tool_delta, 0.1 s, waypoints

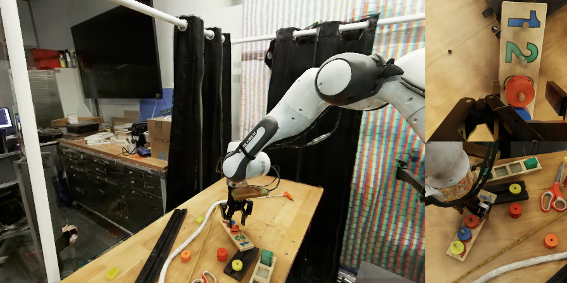R 83 537 732, -3 99 -14, -94 -7 -35, 52. Camera 597, -1 24 97, 100 3 0

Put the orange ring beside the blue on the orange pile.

R488500512501498501501
